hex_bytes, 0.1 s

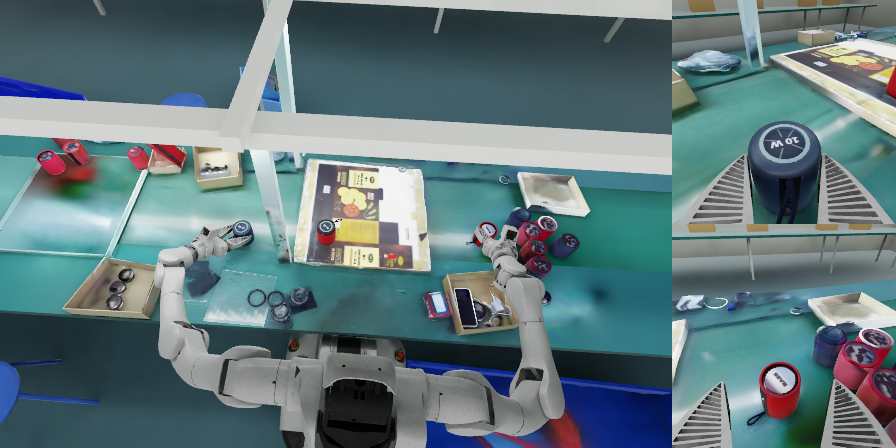R 615 1172 691, 26 58 77, 95 -1 -32, 114. L -362 1277 748, 50 55 67, 80 0 -60, 77. Camera 1336, 2 85 53, 100 -2 0

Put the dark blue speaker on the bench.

8008008008008008000A98247FA7BE8088017F4B2E
